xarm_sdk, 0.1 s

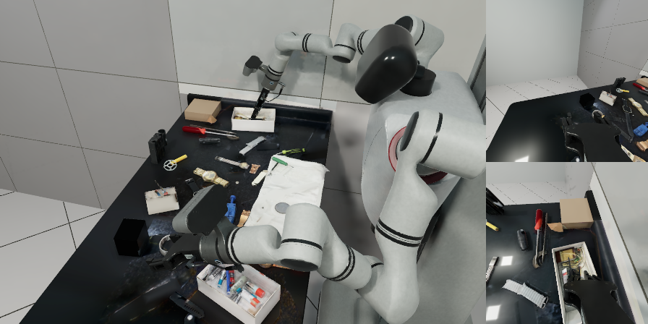R 455 -507 40, 36 -2 -93, -6 -100 0, 17. L 432 332 216, 80 -21 -56, -26 -97 0, 63. Camera 154 758 804, 21 -76 -61, -97 -26 -1
right.set_servo_cartesian([454.6, -506.8, 39.7, 180.0, -21.1, -3.5])
right.set_gripper_position(230)
left.set_servo_cartesian([431.7, 331.8, 215.8, -179.5, -56.1, -15.2])
left.set_gripper_position(850)

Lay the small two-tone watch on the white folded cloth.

right.set_servo_cartesian([454.8, -505.1, 69.7, 179.9, -21.0, -3.3])
right.set_gripper_position(237)
